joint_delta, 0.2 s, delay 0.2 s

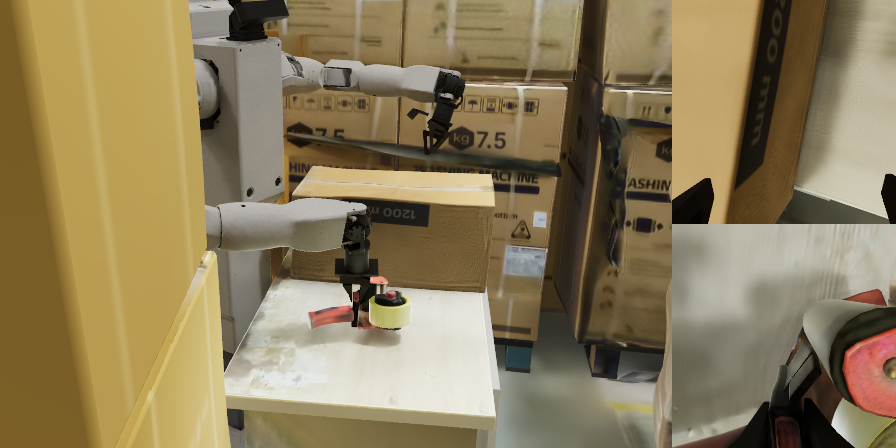R joints -49 -44 70 101 16 -19 81, 498 -105 93, -11 17 -98, 85 53 0, 18. L joints -56 75 56 -104 26 -54 99, 369 527 306, -9 -45 -89, -55 77 -34, 89. Camera 1347 -1464 865, -52 78 -34, 83 56 0

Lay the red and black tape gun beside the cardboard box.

R483572527463514465497482 L500500500500500500500501
